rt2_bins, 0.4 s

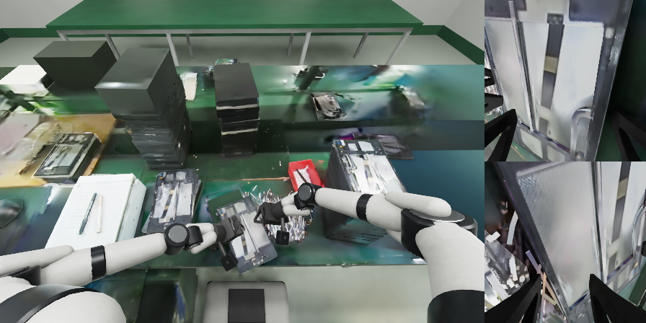R 353 -50 27, -7 58 -81, -9 81 59, 42. L 301 53 35, 21 -47 -86, -35 78 -51, 87. Camera 115 15 751, 58 0 -81, 0 -100 -1

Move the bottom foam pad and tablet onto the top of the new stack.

0 120 142 130 132 132 131 136 133 115 135 122 126 126 10
